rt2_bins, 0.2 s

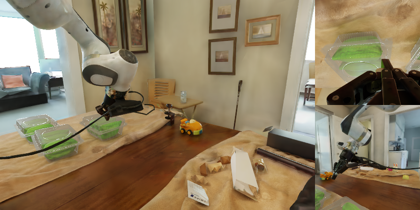R 585 330 150, 3 62 -79, -100 5 0, 0. Camera 201 -448 435, 64 72 -27, 75 -66 -2

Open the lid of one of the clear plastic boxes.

0 128 129 114 128 128 128 255
